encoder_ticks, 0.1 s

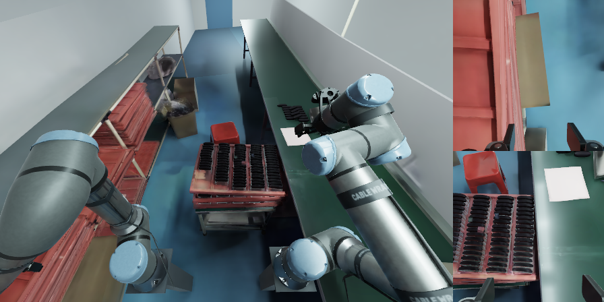R joints -72 -54 -111 -78 81 16, 381 -370 431, 48 -2 -88, -2 -100 1, 87. L joints 20 -87 -130 -48 87 113, -2 746 107, 2 10 -99, -6 -99 -10, 56. Camera -110 -53 902, 66 2 -75, -1 -100 -3
1227,1430,787,1165,2965,2230,87,2275,1059,573,1500,3038,3330,56

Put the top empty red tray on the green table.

1227,1430,787,1165,2965,2230,87,2289,1030,570,1533,3044,3345,56
